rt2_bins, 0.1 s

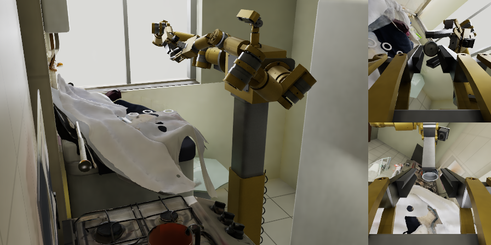R 357 -66 536, 22 95 -24, 81 -5 58, 47. L 357 -52 538, 15 -93 -33, -56 -36 75, 27. Camera 936 1678 854, -32 -88 -34, -94 34 0

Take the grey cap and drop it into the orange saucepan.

0 128 128 128 128 128 128 134 128 128 128 128 128 128 255
